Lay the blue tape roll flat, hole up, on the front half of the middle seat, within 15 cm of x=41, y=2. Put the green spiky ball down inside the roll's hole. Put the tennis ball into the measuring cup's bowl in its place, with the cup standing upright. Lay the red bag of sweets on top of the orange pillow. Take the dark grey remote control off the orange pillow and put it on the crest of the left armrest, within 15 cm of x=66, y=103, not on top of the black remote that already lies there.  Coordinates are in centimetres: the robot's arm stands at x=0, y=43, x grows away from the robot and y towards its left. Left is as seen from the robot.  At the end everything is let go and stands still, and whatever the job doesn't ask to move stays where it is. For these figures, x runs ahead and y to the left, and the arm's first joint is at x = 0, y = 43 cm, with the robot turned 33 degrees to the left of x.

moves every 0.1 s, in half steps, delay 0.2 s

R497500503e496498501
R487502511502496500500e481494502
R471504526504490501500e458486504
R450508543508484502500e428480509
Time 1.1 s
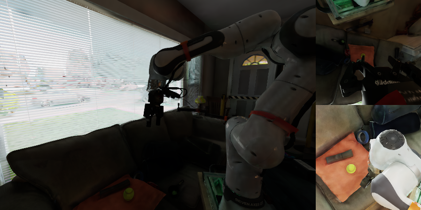C510 R491556391491598480453478414088e600471347

R429516563510478500500e395474515
R409528578511472498500e362472524
R391542591509464498500e335476536
R375562599506458499500e313486549
R363582604504454499500e299502564
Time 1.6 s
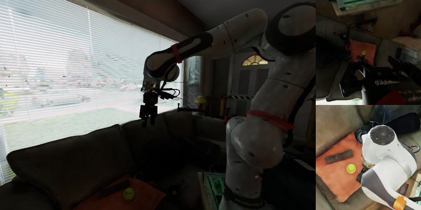C510 R483558398492599485463483409088e589469349

R356606607502450500500e293522581
R351628605500446502500e295544598
R351650603495444505500e301566614
R354670598491444510500e313590623
R362686594486444513500e328610631
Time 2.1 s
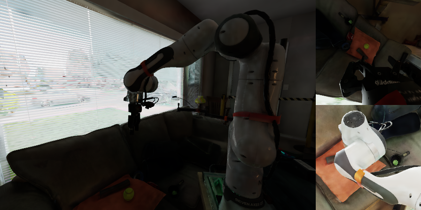C510 R461575414496599487492487401088e558470360

R372696586486448517500e350628634
R382700576483450520500e371642633
R395698567482456524500e394652629
R408692558481460526500e417656620
R420680550483466529500e438654608
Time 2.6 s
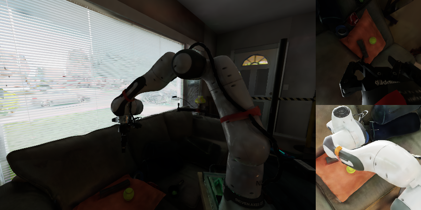C510 R442610428496598479525481405088e530488380

R430662543485472529500e456646594
R440640537487478530500e470634579
R449614531489484526500e482616564
R457586524490488522500e490592549
R465554518493492519500e496566534
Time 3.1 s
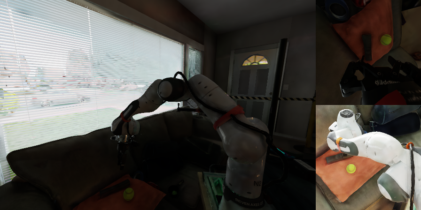C510 R433643434489594469546477414088e520511397

R470524515496496516500e499540520
R474504512497498512500
R479494509498498508500
R482492506498498508500
R487496503499498506500
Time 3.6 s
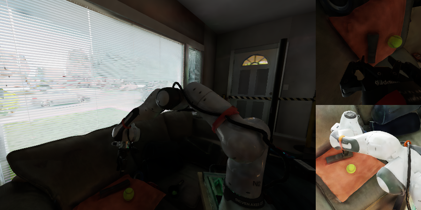C510 R430653436484593466551478417088e518522402

R489498502497498505500
R493500502
R495500503
hold
hold
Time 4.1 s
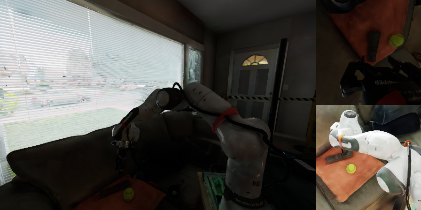C510 R428652437482592465552479417088e518522402

hold
R501498496
R503498497
R503498497
hold
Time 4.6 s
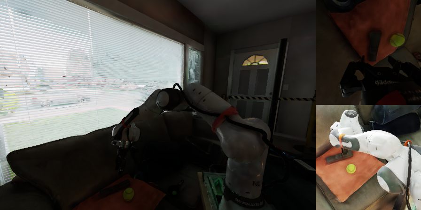C510 R428653437481592465552479417088e518523403

hold
hold
hold
R499528494502502500487
R496556484502504500487
R493584478502504500489
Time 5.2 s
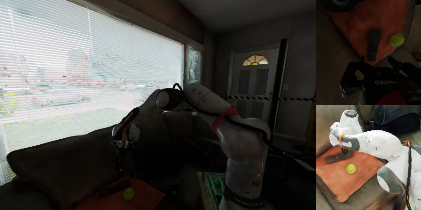C510 R428653437481592464552478418087e518523403

R490576483
R483576486
R476568488505502503500
R473562491505502503500
R473558491505502503500
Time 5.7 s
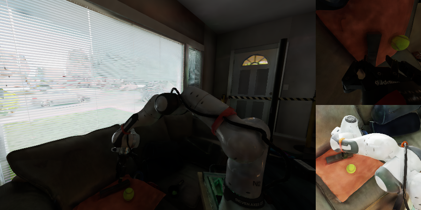C510 R429664432483591463551476418074e516529403

R474552496505504503500
R476546498505504503500
R479538501507504504500
R481530503507504504500
R484520504505504503460
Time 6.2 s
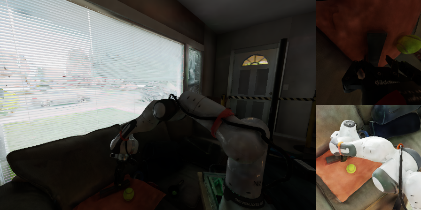C510 R427672429483591462552476418074e514536403

R486514505505504503460
R486510507505504503460
R488508507506502501460
R491508504506502501460
R491508504506502501460
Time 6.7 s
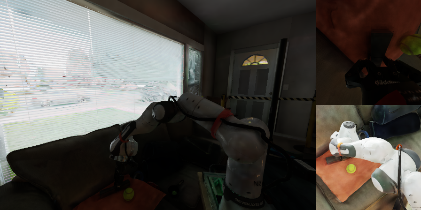C510 R426674429482591463551477417052e513538403

R491508504506502501460
R495508503
R498506501
R502506500
R504506501
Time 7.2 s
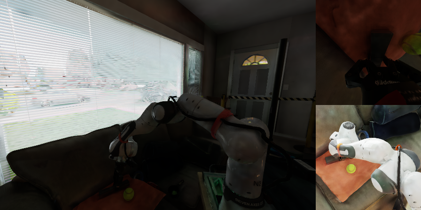C510 R424675429481592465552479417052e513539402

R502464499
R502424499
R503384497
R506350493
R513370489
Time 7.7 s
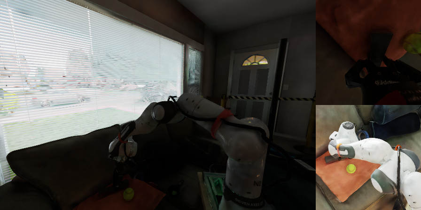C510 R423673430480592466551480416052e513537402

R523404481495498495490
R530442477493498494490
R532468477493498494490
R531476481493498494490
R526474486493498494490
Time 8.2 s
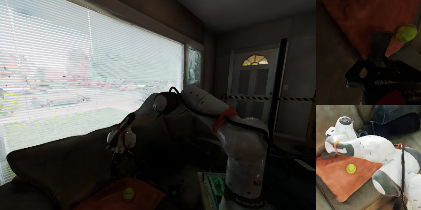C510 R421659431479592468551483415052e514527400

R521470491495498497490
R514472495
R509480498
R503492497
R499502496
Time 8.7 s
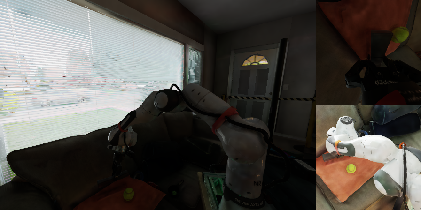C510 R424656429481592466551479416052e516524400

R497508497
R494508499
R492506500
R491506502
R491506504
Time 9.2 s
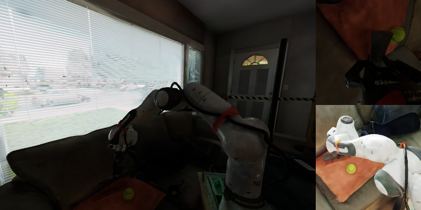C510 R425655428482592465551478417052e516522400

R493506504
R493506504
R493506504
R476498482502510500490
R459490457504518501490
R445484437506526499490
R460486445507522498490
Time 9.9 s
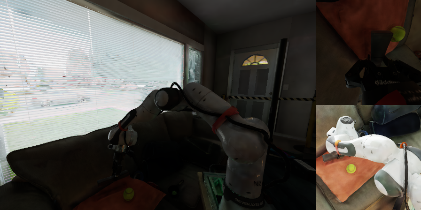C510 R424655427481592465549478416052e516522399

R466482438507524496490
R472474439507526496490
R471466435509530496490
R485468453509524496490
R484466449509524496490
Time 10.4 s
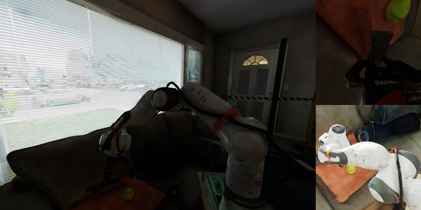C510 R412654415476592469537480409052e511521393

R484466449510526494490
R477464441510530494490
R486470455510524494490
R483468451509524496490
R479468450509528496490
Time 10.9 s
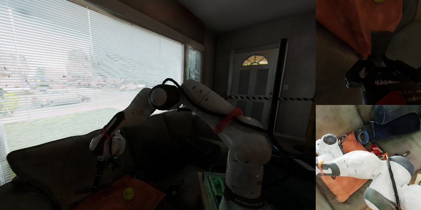C510 R404650404472593476523482404052e507518385

R475466444511532497490
R484470457509524496490
R481468452509524496490
R477466451509528496490
R470462447511532498490
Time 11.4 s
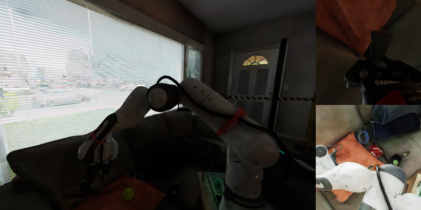C510 R397647392471594483509485402052e504516374

R477468459509524498490
R470466454508524500490
R464466454508526500490
R457464450511530498490
R466470463508524500490
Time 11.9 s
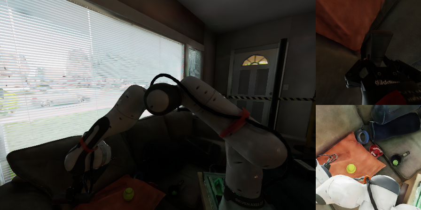C510 R391644381470595490494487401052e501515362

R461472456509524498490
R460474453509526498490
R453474449511530497490
R462484462509522496490
R459486457509522496490
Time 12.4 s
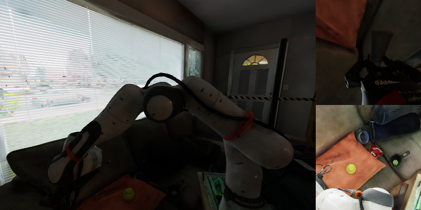C510 R383638370469595497478490403052e499515350

R455486456509524496490
R448482452512528495490
R457486465509522496490
R453490458511524497490
R449496455511530497490
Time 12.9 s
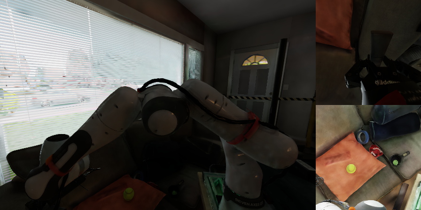C510 R376635358470595504463492407052e498520339

R449496457513532497490
R444510451513530497490
R444520451513526497490
R449526463513520499490
R456534479513514499490
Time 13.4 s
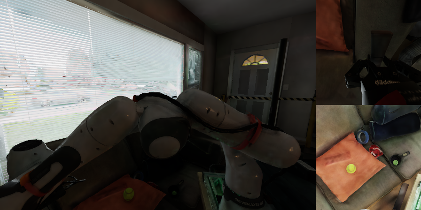C510 R369634346474596511448495415052e497529332

R465538491510508500490
R473536502510504500490
R478528505508502500490
R481520510508502500490
R484512508508502500490
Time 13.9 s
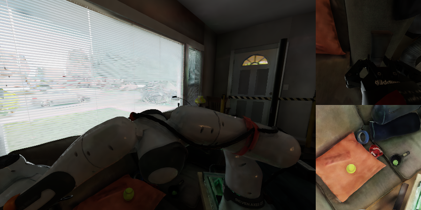C510 R364641339475596514442497418052e495543331

R485510509508502500490
R486510507508502500490
R488510507508502500490
R490508508506502499490
R493506511506502499490
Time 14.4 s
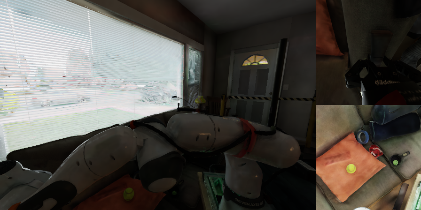C510 R362645338475596515442498418052e494550333

R497504512506502499490
R499504512506502499490
R501502513506502499490
R501502513507502498490
R501502513506502499490
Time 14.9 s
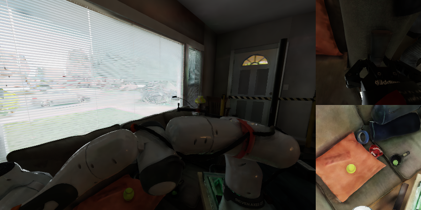C510 R361645338474596515442497418052e494553334

R500500510
R499500506
hold
hold
hold
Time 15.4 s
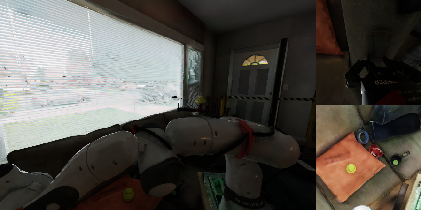C510 R361646339475595518442500419052e494555335

hold
R500498500500500500523
R500498500500500500523
R500498500500500500523
R500498500500500500515
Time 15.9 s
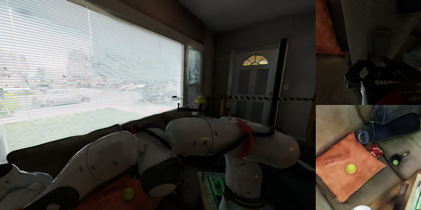C510 R361646339475595518442500419055e494555335

R502500499500500498506
hold
hold
hold
hold
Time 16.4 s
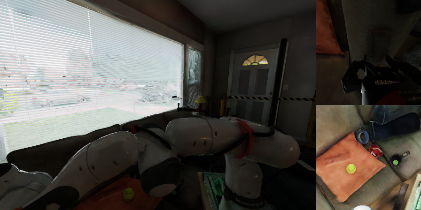C510 R361645339475595518442500419075e494555335

hold
hold
hold
R512466495
R523432491
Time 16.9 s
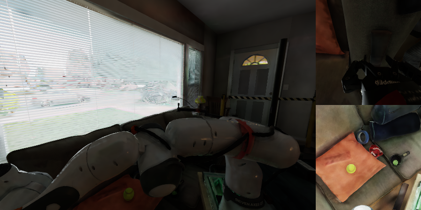C510 R361646339475595518442501419075e494554335

R543404492
R567386496
R592386502
R614394507497498495500
R603430507495496495500
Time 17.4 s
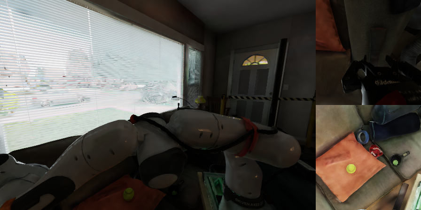C510 R362634339473594520441500420075e495543330

R588462501495496495500
R568488498495494497500
R550500498497494497500
R536502495498494500500
R529498493498494501500
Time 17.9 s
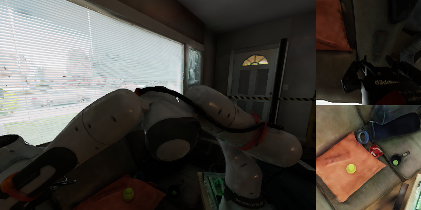C510 R371623341476595520439501421075e500523325

R528498495
R532508504
R532518514498500493500
R526526519498502493500
R517526514
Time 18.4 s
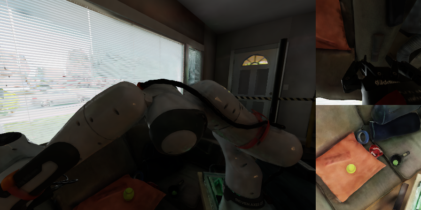C510 R373620338473594518442499418075e502519323

R504518507
R498508501
R492500498
R490498498
R490498498
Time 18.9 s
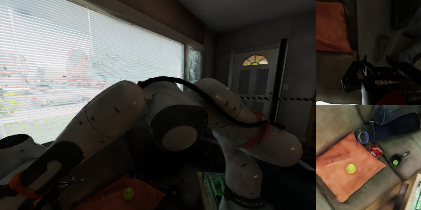C510 R376623340476595518442500419075e503518324

R490498498
R492500500
R494502501
R498504501
R498506501
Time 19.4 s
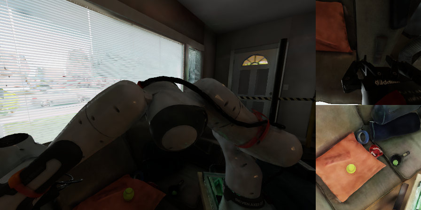C510 R375623340475595517442499419075e503518324

R500506500
R500506500
R500504500
hold
hold
hold
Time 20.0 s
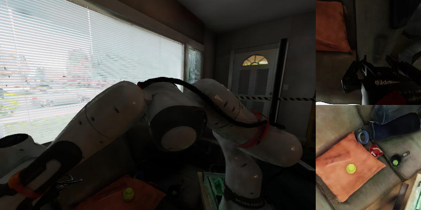C510 R375623340475595517442499419075e502518324

hold
hold
hold
R502504515500504498500e497502503
R506514551500516498500e492506517
R511532606498532500500e485510537
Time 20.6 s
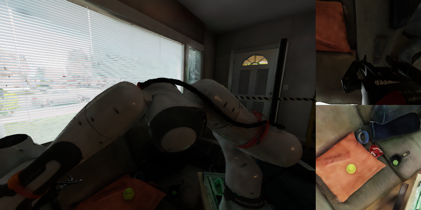C510 R375623340475595517442499419075e502519325

R523550666496550499500e476516564
R540570722496568499500e471520592
R565586763494582499500e470524614
R554564690496562499500e480516588
R572570701496570501500e486516598
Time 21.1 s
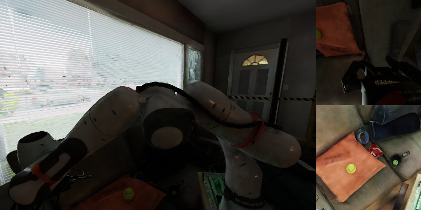C510 R379631366482596521423499436075e499521333

R594576713496584501500e492518609
R628590750495600503500e500522634
R604570688498576501500e503514604
R627574696497580503500e511516614
R643576690497588503500e520516618
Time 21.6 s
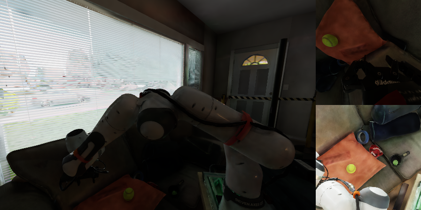C510 R397646412496597523402500482075e496526355

R672586699497598503500e532518629
R630564641499572504500e528512597
R640564633499572504500e536512597
R639560614501574504500e540510590
R646562608503578505500e544510589
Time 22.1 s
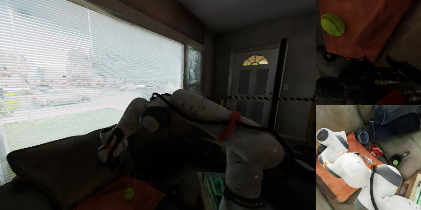C510 R427660451509598518406502535075e500531379

R643558597503570505500e547510584
R620548575503558505500e543506568
R576532541503540505500e530500544
R533516510503522503500e514496520
R500506490505510503500
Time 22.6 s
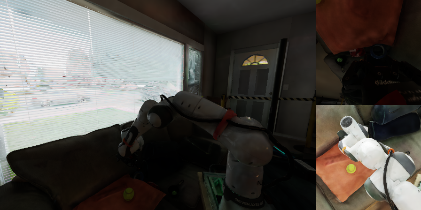C510 R455671473515598512430502572075e508534395

R486502482505504503500
R488500483506502501500
R493500488506502501500
R496498493506502501500
R499500494
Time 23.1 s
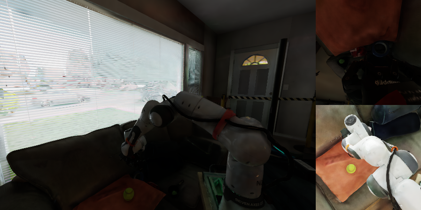C510 R457672474515598510435502576075e510535397

R502498492
R504496493
R503494495
R503492497
R502490499
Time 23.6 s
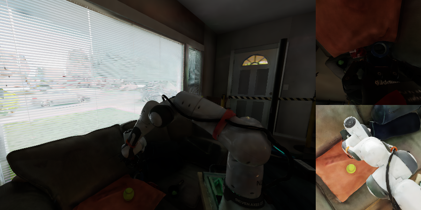C510 R456673473515598513436500577075e509535397

R500492498
R500496498
hold
hold
hold
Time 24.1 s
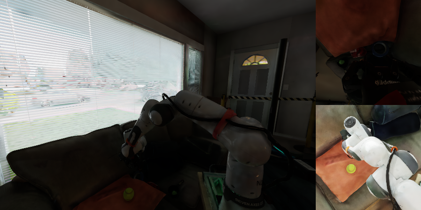C510 R456672473514598513436500577075e510533397

hold
hold
hold
R501532504500498500480
R505562505500500500480
R506586508500500500483
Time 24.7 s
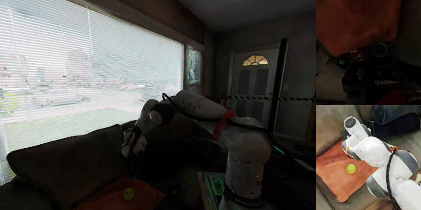C510 R457672473515598512436500577073e510534397

R504608516502500500494
R501612523
R495606528
R491588529
R487574528
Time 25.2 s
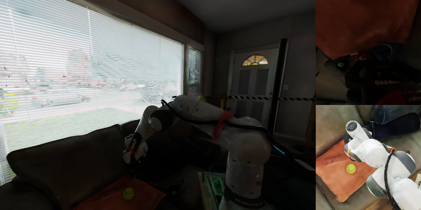C510 R460684472517598511436502576054e509542398

R486562525
R486554523
R487544519
R487540518
R488538516
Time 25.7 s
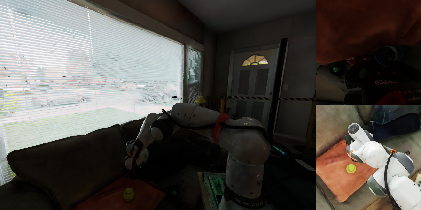C510 R461694474517598512435502576054e510553399

R490536514
R493538513
R493538511
R493534511
R492528508
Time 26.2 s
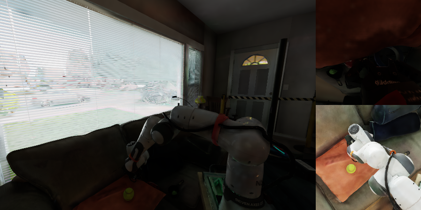C510 R461698475516598513435501576054e511557400

R492522508
R492518508
R492516506
R492516506
R495514505
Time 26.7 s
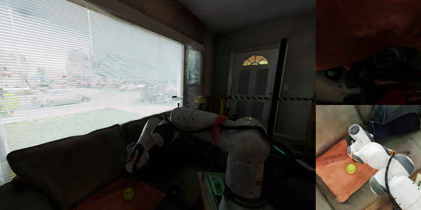C510 R461700475516598513435500576054e512560400

R495510505
R495504503
R496498501
R496496499
R499496498
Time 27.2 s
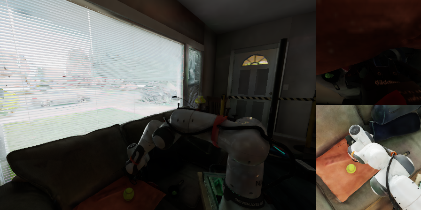C510 R460703476515598513436499577054e512563400

R501496496
R503498497
R503498497
R503498497
R503498497
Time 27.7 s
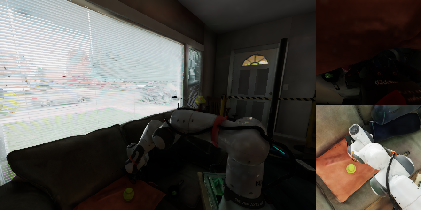C510 R460702476515598513436499577054e513563400

R503498497
R503498497
R503498497498498500460
R503498497498498500460
R502498499498498500460
R502498499498498500460
R500498498500498500469
R500498500500498500479
